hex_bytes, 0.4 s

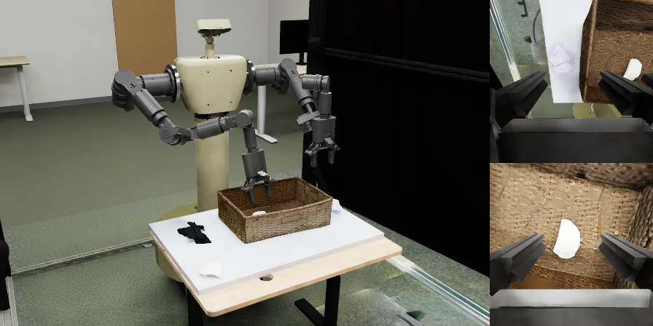R 65 780 1697, 17 97 -18, -80 3 -61, 76. L 321 664 1797, 1 100 -1, -88 0 -47, 75. Camera 874, 0 34 94, 100 0 0

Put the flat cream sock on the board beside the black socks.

73A80896476F82797B002800800800800800800000
